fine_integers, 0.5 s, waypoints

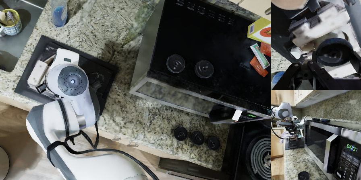R 692 273 110, 28 19 -94, -56 83 0, 62. Camera 452 208 1006, 21 -25 -95, -5 -97 24
69164,27320,11028,-8175,26913,1442,6194

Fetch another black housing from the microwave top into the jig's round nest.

69424,27405,9349,-8247,27323,1220,2183
